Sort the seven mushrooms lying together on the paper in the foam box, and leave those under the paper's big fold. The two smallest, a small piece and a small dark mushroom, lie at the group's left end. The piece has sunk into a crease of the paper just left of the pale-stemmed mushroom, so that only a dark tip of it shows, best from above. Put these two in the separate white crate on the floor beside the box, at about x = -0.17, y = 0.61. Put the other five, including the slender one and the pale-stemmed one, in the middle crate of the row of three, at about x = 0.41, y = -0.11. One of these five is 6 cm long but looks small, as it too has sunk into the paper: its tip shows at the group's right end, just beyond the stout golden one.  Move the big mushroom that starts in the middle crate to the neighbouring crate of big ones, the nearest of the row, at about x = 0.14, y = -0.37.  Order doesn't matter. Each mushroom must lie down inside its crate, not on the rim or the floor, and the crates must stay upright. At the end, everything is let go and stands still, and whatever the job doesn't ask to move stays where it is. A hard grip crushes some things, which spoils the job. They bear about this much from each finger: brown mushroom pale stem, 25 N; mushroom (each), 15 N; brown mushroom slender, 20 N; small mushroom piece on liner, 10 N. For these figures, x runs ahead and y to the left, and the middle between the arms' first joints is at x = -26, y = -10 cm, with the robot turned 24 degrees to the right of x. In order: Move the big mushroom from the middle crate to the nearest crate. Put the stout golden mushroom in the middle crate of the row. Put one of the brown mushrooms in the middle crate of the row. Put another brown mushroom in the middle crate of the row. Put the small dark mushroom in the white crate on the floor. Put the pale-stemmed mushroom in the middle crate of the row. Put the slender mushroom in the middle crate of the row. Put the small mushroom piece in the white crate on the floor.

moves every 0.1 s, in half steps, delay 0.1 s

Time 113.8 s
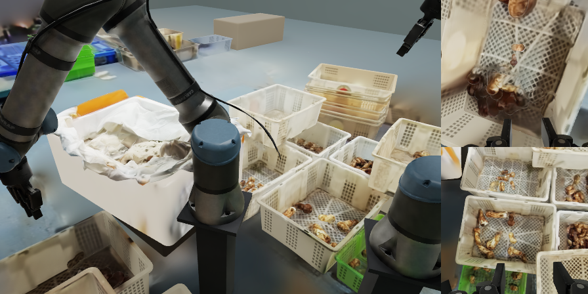C531 R642560487472593523565500576050 L364657415512598487414517549033

L498436523502500506500
L496454516
L498478507
L497486503
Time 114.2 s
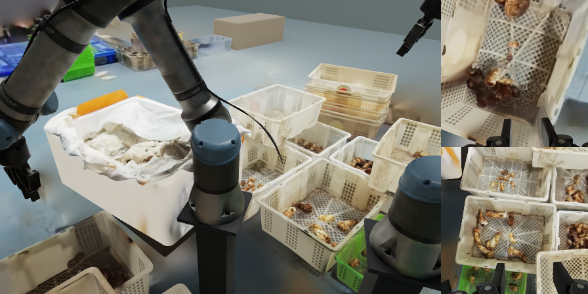C531 R642560487472593523565500576050 L364646419509599488414514549033

L499496502
L499496502
L499496502
L498496501
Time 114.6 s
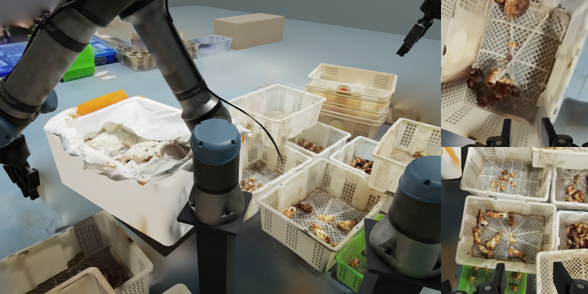C531 R642560487472593523565500576050 L364645419509599488414514549033

hold
hold
hold
hold
